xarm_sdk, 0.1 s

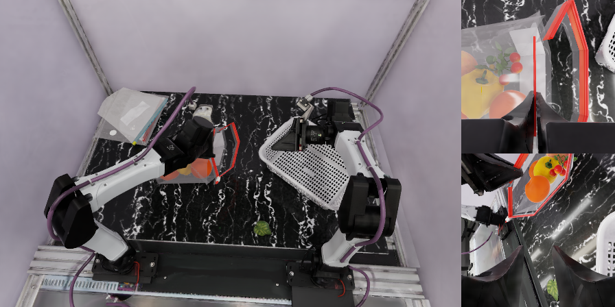R 336 -154 237, 19 94 -28, 60 -33 -73, 33. L 341 59 210, 78 -22 -59, -17 -98 14, 2. Camera -188 -42 967, 55 4 -83, 6 -100 0
right.set_servo_cartesian([335.5, -153.8, 237.4, -110.8, -38.7, 2.0])
right.set_gripper_position(316)
left.set_servo_cartesian([340.5, 59.0, 210.1, 166.3, -52.8, 1.3])
left.set_gripper_position(15)

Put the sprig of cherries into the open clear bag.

right.set_servo_cartesian([335.4, -153.8, 237.4, -110.8, -38.6, 2.0])
right.set_gripper_position(318)
left.set_servo_cartesian([346.5, 53.9, 173.9, 187.0, -53.6, -14.9])
left.set_gripper_position(0)
